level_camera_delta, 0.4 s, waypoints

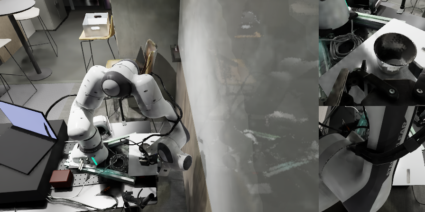R -84 1025 672, -63 58 52, 67 7 74, 89. Camera 1103, 0 69 73, 100 0 0

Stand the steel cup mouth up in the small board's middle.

R523415493504501500499
